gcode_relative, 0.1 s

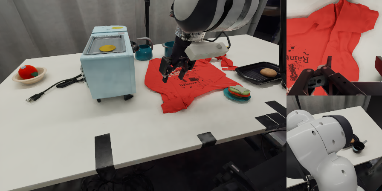R 533 101 95, 15 13 -98, -8 99 11, 75. Camera 137 378 391, 73 -28 -62, -38 -93 -3

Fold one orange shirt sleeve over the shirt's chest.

G91 G1 X-0.1 Y0.0 Z-3.2 A-0.6 B0.9 C-1.4 S76.1
